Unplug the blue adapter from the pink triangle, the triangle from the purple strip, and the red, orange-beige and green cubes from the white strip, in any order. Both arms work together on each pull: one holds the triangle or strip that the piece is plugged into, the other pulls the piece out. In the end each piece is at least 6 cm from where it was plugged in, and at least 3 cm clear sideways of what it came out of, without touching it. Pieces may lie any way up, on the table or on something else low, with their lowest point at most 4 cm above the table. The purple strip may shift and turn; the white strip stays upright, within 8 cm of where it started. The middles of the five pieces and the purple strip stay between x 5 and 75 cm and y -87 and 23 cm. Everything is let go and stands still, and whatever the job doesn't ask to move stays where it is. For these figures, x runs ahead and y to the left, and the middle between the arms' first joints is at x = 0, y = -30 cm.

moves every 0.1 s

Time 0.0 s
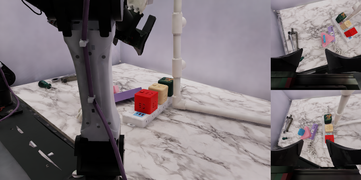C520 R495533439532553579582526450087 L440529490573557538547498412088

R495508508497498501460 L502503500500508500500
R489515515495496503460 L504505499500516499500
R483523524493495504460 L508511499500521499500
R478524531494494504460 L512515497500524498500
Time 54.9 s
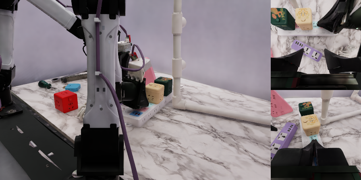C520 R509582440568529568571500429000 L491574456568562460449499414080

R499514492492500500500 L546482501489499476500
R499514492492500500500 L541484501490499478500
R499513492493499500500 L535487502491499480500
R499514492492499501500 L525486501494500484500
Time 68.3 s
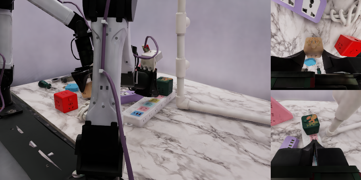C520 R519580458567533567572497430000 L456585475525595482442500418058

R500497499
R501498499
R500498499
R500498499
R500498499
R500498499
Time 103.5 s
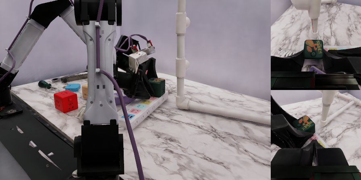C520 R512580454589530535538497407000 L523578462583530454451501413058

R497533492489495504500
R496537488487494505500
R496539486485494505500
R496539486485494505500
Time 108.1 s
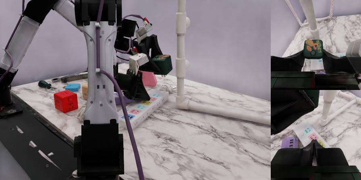C520 R512582454588531535538497408000 L528556462585515449447522418058

R492556476478492507500 L494529509503495510490
R492556476478492507500 L494529508502495510490
R492556476478491507500 L494529508501495511490
R492556476478492507500 L494529508500494511490
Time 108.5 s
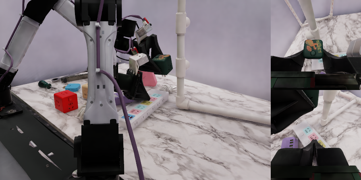C520 R512582454588531535538497408000 L528556462585515449447524419058

R492555476478492507500 L494529508499494512490
R492556476478492507500 L493528507499495512490
R492556476478492508500 L493527505499496511490
R492556476478492508500 L493523503499497509490
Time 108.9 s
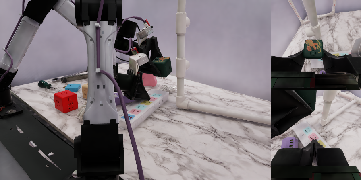C520 R512582454588531535538497408000 L527559463586520453449523417058

R492556476478492507500 L494518501498499507490
R492556476478492507500 L496512500498500505490
R492556476478491507500 L498505499
R492555476478492507500 L500502498
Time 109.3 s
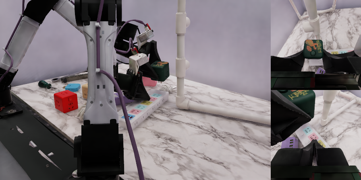C520 R512582454588531535538497408000 L526563463585524454449519416058

R492556476478492507500
R492556476478492508500
R492556476478492508500
R492556476478492507500
R492556476478492507500
R492556476478492507500
R492556476478492507500
R492556476478491507500
R492555476478492507500
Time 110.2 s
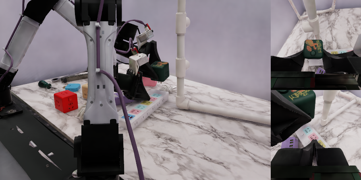C520 R512582454588531535538497408000 L526563463585524453448519416058

R492556476478492508500
R492556476478492508500
R492556476478492507500
R492556476478492507500
R492555476478492507500
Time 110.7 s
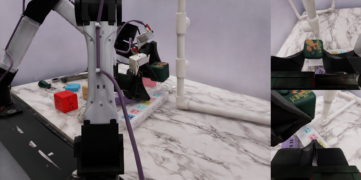C520 R512582454588531535538497408000 L526563463585524453448518417058

R492556476478492507500 L501498501
R492556476478492507500 L501498501
R492556476478492507500 L501498500
R492556476478492507500 L501498500
R492556476478492507500
R492556476478492507500
R495542482483493506500 L492488506503499504490
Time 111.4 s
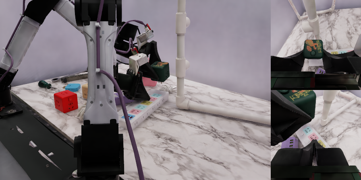C520 R512582454588531535538497408000 L526563463585524453448518417058

R497529488489495504500 L482477511505499509490
R499516494495497502500 L471480517508498516490
R501504499499499500500 L461480524512498520490
R501491499 L456486530514497523490
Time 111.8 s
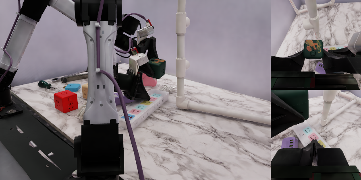C520 R512582454588531535538497408000 L522559466581536454446516417058

R501476499 L452499531515497526490
R500477499 L459509522512498523490
R493468497 L455519519511498525490
R487464494 L453519520512498526490
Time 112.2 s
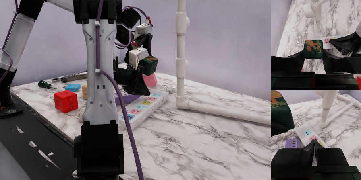C520 R512576454588531535538496408000 L514561473573556460444515418058

R475468487499499501540 L451518525514498528490
R466471483499499500540 L449518530515498529490
R472481484499500500540 L457518523511498524490
R478488482498501499522 L453528521510498527490
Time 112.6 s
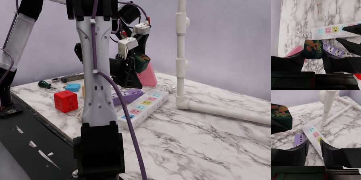C520 R502568452587532539542498409046 L506561480563571470444516419058

R484491481497503499518 L450534521510498530490
R492491484498503499510 L447535525512498533490
R496490489 L445533528513498534490
R499493491 L443532528513498535490
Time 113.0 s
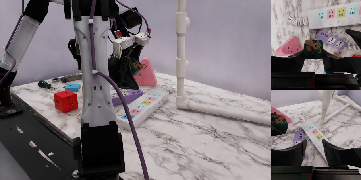C520 R499568449587533537540496408059 L498568486546586480443511419058

R502494493 L443531526513499535490
R502493494 L451525519510499529490
R502492495 L455525515508500526490
R502493496 L460523511507500524490
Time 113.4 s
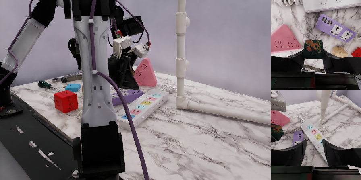C520 R499567448588532536539496408059 L490576492528595489442507419058

R501495497 L464522511507500522490
R500499498 L467521509506500520490
R500502499 L470515505504500517490
R500503499 L474511502503501515490
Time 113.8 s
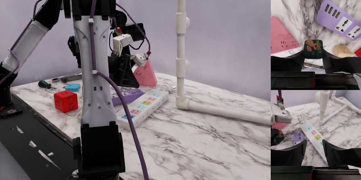C520 R499565448588531536539496408059 L487581495518598494443506418058

R499503500 L476510500502501514490
R499502500 L478511499502501513490
R499502500 L478513499502501513490
R500502500 L478513499502501513490
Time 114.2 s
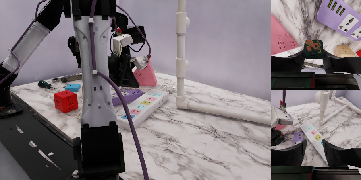C520 R499565448588532536539496408059 L486583496515599496443506418058

R500502500 L478513498502500513490
R500502500 L479511497501500513490
R500502500 L480507496501501511490
R500502500 L481504496501501510490
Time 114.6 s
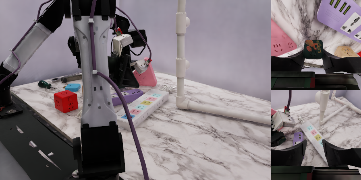C520 R499565448588532536539496408059 L486586496512599497443505418058

R500502500 L480502496500501510490
R500502500 L480502496500500510490
R500502500 L480502496500500510490
R500502500 L481502496500500509490
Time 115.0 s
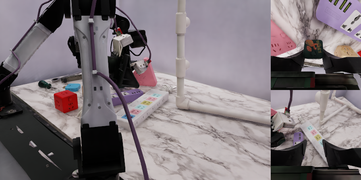C520 R499565448588532536539496408059 L484586496510600498443504418058

L484502496500500508490
R500502500 L488502497499500506490
L492502498499500504490
L495502499
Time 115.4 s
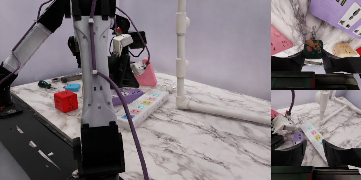C520 R499565448588532536539496408059 L481586495504600498442501418058

L498502500
hold
hold
hold
L500501500500500499530
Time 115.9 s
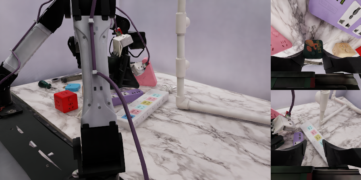C520 R499565448588531536539496408059 L481586495504600498442501418058

L501501500500500499530
L500501500500500500529
hold
hold
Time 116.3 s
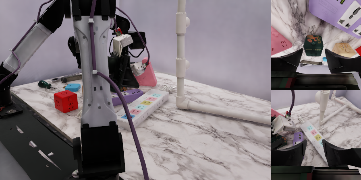C520 R499565448588531536539496408059 L481586495504600498442501418087

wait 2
L499488500
L499476500
L499460500
L500446501
L499443501
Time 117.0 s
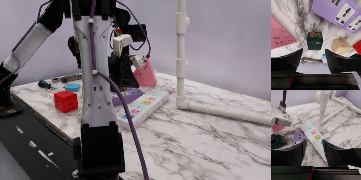C520 R499565448588531536539496408059 L482577496506600499442502418087

L494448499
L491466497
L490484497498501504500
L491498497498501505500
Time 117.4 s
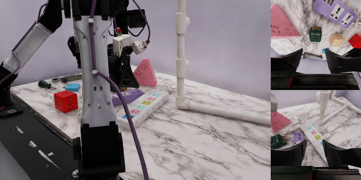C520 R499565448588531536539496408059 L481566495506600499442503418087

L495501498498501503500
hold
L500498501
L501498501
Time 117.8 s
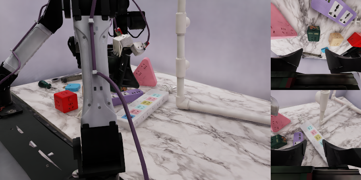C520 R499565448588531536539496408059 L480566495504600498442501418087

L501498501
L501499501
hold
hold
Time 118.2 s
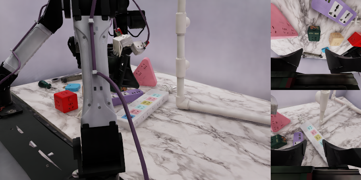C520 R499566448588531536539496408059 L481566495504600498441501419087

hold
hold
hold
hold
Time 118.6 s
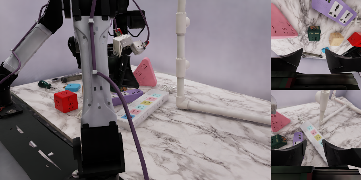C520 R499566448588531536539496408059 L481566495505600498442501419087

hold
hold
hold
hold
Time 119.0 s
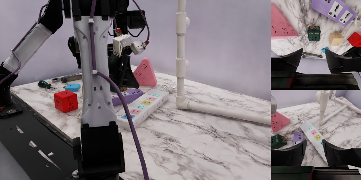C520 R499566448588531536539496408059 L481566495505600498442501419087

hold
hold
hold
hold
